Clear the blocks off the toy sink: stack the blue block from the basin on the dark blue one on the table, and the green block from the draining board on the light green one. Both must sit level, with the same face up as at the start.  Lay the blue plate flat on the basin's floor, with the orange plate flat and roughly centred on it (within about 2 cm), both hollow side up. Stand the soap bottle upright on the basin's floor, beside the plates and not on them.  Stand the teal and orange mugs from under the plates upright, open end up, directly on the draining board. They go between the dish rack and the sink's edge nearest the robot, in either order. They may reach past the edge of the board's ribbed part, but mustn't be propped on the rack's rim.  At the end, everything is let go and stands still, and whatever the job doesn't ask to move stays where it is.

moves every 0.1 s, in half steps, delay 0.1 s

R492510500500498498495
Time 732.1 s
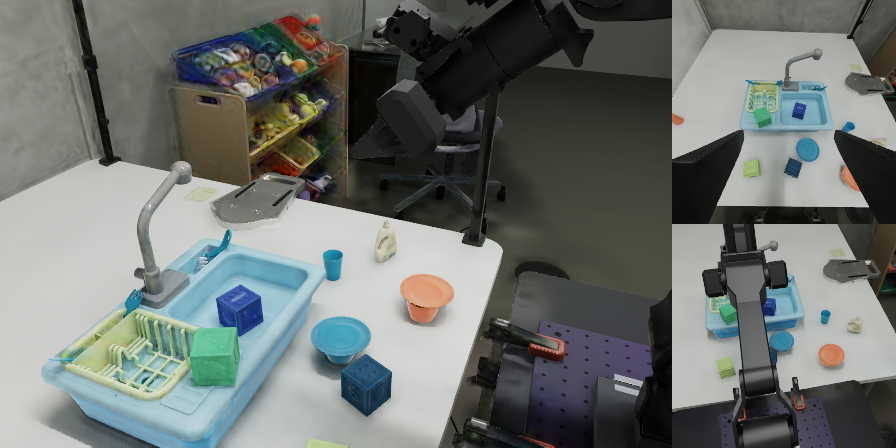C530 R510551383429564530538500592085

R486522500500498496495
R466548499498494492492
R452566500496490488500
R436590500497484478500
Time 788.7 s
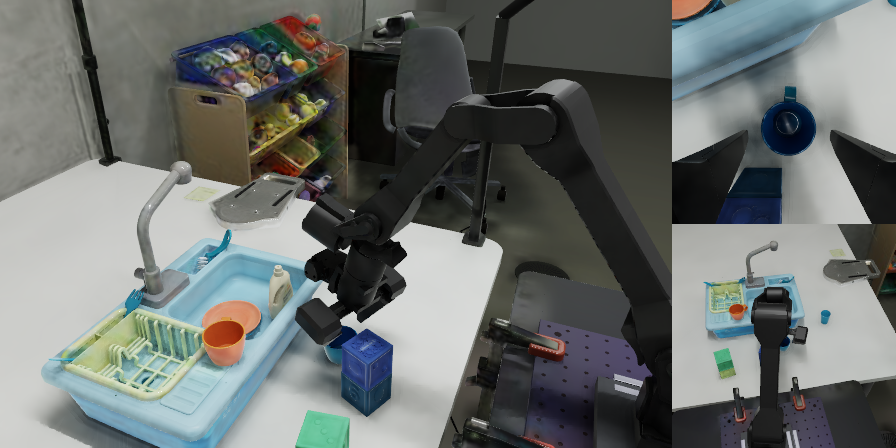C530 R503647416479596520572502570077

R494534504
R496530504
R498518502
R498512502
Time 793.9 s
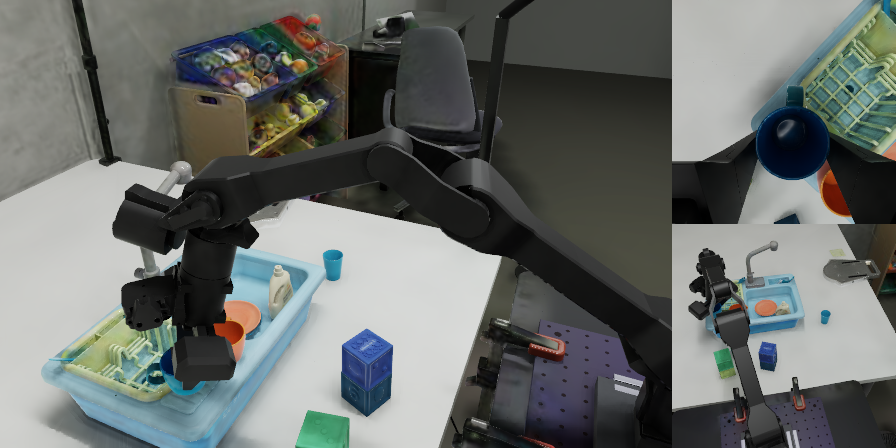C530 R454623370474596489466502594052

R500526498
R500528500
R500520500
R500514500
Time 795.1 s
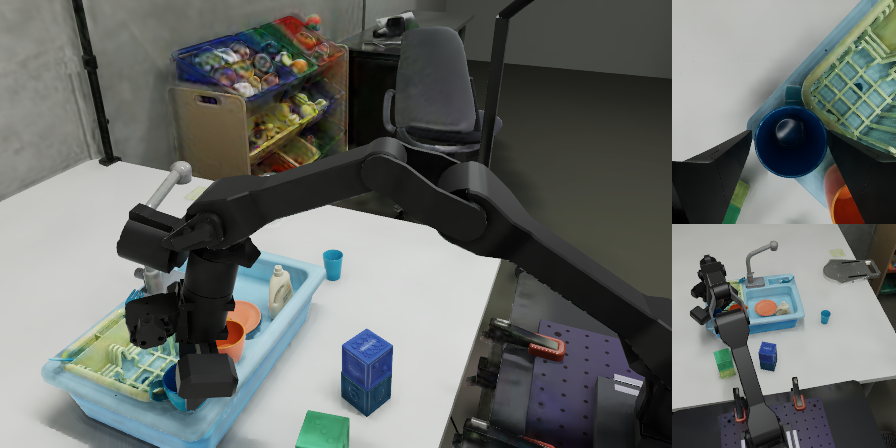C530 R454629370473596488466502594070

hold
hold
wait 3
R500488500500500500510
R502476500500500500510
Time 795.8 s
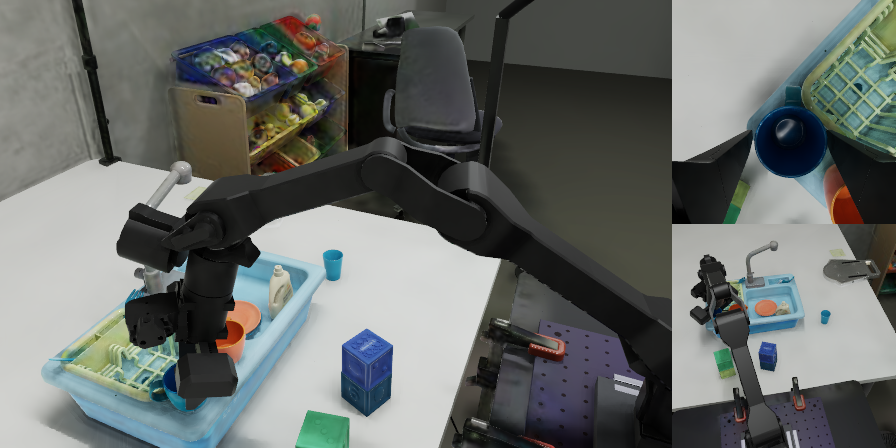C530 R454628370474596488466502594071

R504442500500500500506
R506414500
R524412497
R542422493
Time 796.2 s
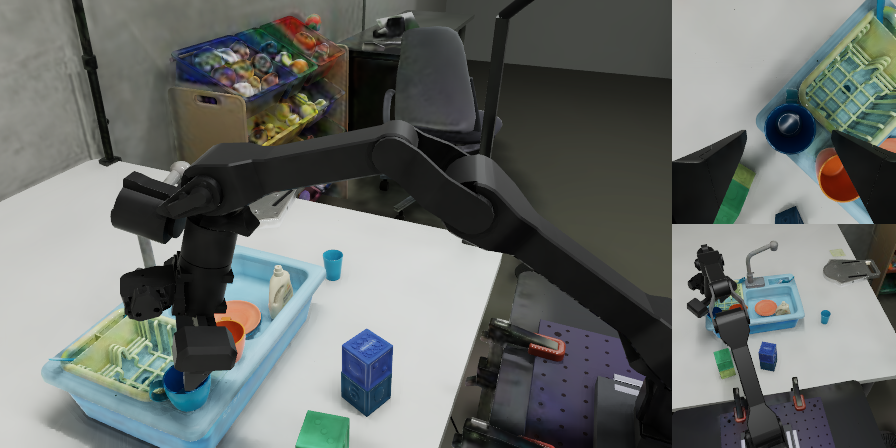C530 R455616370474596488466502594080

R544454493
R534476495
R516492497
R504496498
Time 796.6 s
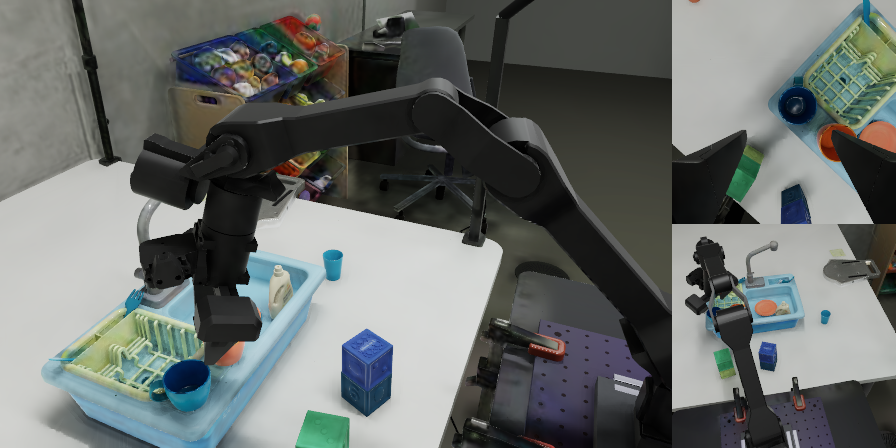C530 R462608369474596489466502594080

hold
hold
hold
hold
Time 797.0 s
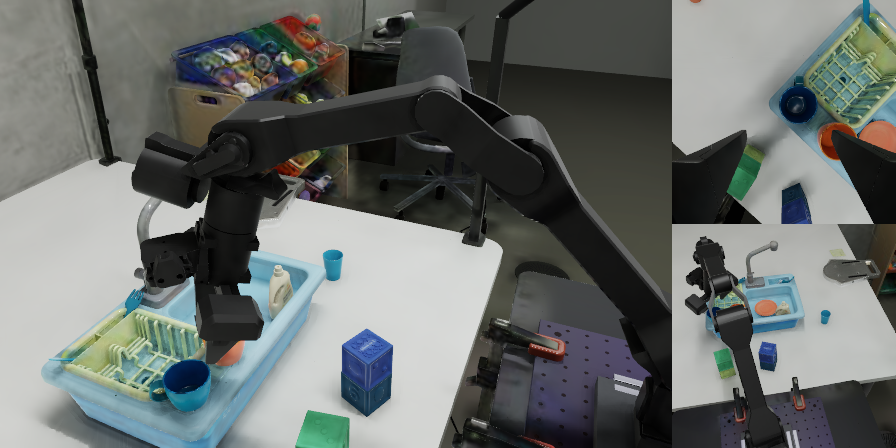C530 R462607369473596489466502594080

hold
hold
hold
hold
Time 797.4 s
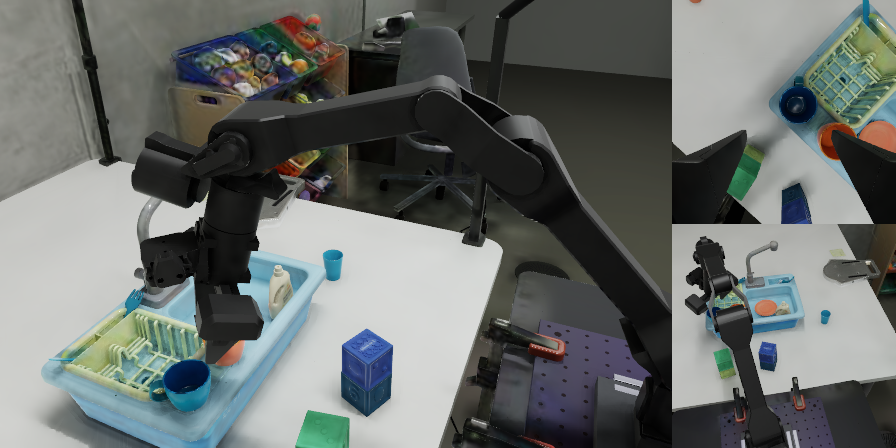C530 R462607369473596489466502594080

hold
hold
hold
hold
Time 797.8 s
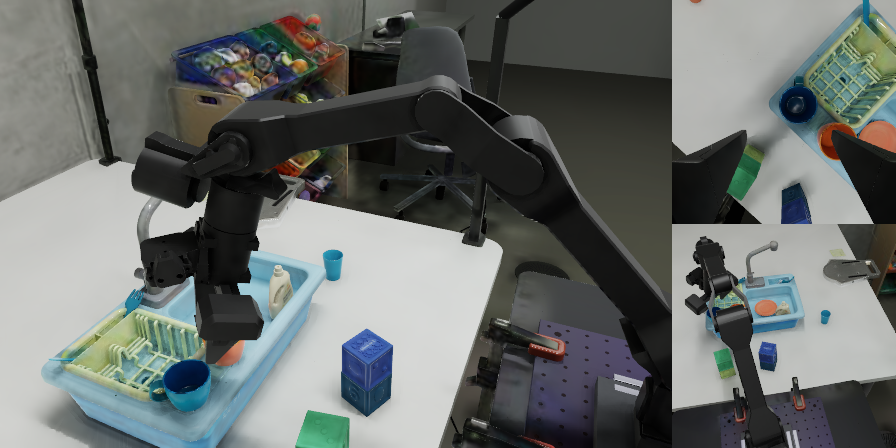C530 R462607369473596489466502594080

hold
hold
hold
hold
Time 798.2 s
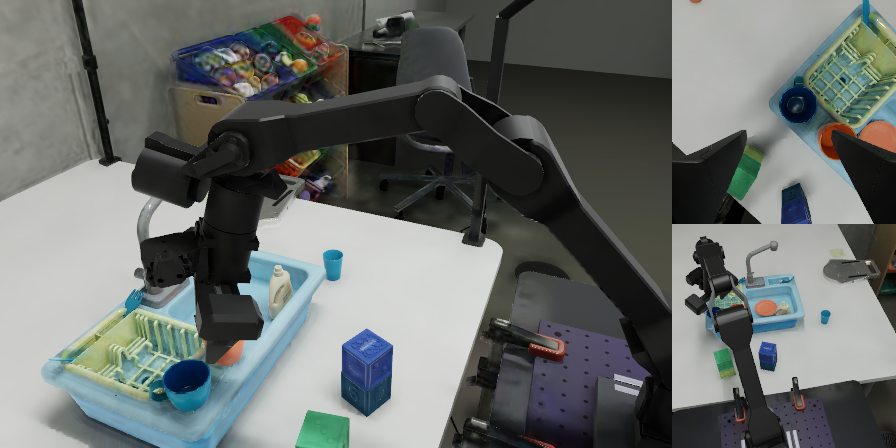C530 R462607369473596489466502594080

done
